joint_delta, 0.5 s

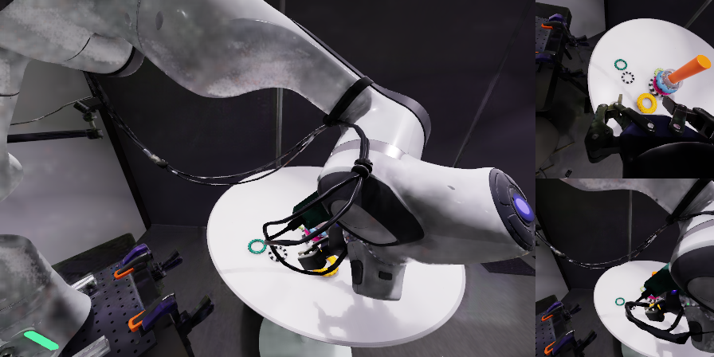R joints -26 36 -25 -96 49 98 23, 502 -322 155, 20 63 -75, 98 -11 17, 88. Camera 196 -489 514, 60 64 -48, 73 -69 -1

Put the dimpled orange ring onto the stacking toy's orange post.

R475580504533615549631500
